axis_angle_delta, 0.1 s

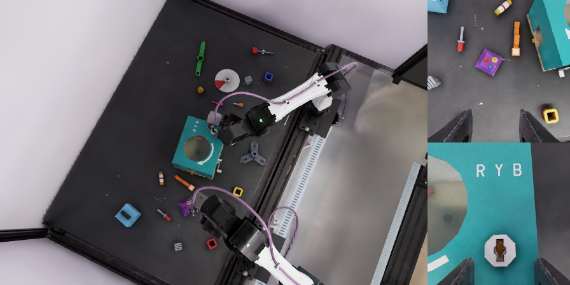R 308 -23 152, 58 7 -81, 13 -99 0, 39. L 217 255 290, 49 -7 -87, -13 -99 0, 31. Camera 192 275 1369, 9 -20 -98, -90 -43 0

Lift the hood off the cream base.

right position: 0.6 0.4 -0.9; rotation: 0.28 0.13 0.95 0.8; gripper: 4.0
left position: 0.0 0.0 0.0; rotation: -0.70 0.19 0.69 0.1; gripper: 3.0
